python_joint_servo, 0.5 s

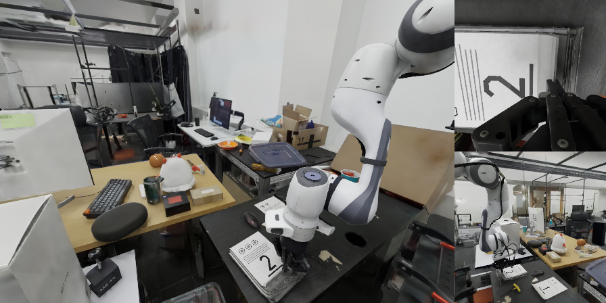R joints -6 53 19 -123 -87 163 4, 434 185 66, 8 -2 -100, -99 8 -8, 2. Camera 241 588 615, 72 -60 -36, -64 -77 0
arm.servo_j([-0.108, 0.922, 0.324, -2.140, -1.521, 2.846, 0.072])
arm.gripper.move(0.002)

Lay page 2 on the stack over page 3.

arm.servo_j([-0.096, 0.940, 0.317, -2.119, -1.538, 2.850, 0.092])
arm.gripper.move(0.035)
